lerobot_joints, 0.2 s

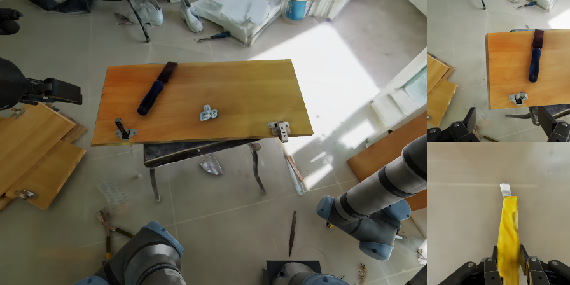R joints -123 -141 -140 11 90 40, 224 -560 48, 0 0 -100, -96 -27 0, 32. L joints -45 -54 -111 -87 70 42, 376 306 675, 46 -3 -89, -1 -100 3, 87. Camera 104 2 1027, 45 -1 -89, 0 -100 1
{"right_j1.pos": -123.3, "right_j2.pos": -141.1, "right_j3.pos": -139.7, "right_j4.pos": 10.9, "right_j5.pos": 90.2, "right_j6.pos": 40.5, "right_grip.pos": 37, "left_j1.pos": -44.6, "left_j2.pos": -54.1, "left_j3.pos": -110.6, "left_j4.pos": -86.7, "left_j5.pos": 69.8, "left_j6.pos": 41.9, "left_grip.pos": 100}

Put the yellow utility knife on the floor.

{"right_j1.pos": -123.8, "right_j2.pos": -142.2, "right_j3.pos": -140.2, "right_j4.pos": 12.6, "right_j5.pos": 90.2, "right_j6.pos": 41.3, "right_grip.pos": 0, "left_j1.pos": -44.6, "left_j2.pos": -54.1, "left_j3.pos": -110.6, "left_j4.pos": -86.7, "left_j5.pos": 69.8, "left_j6.pos": 41.9, "left_grip.pos": 100}
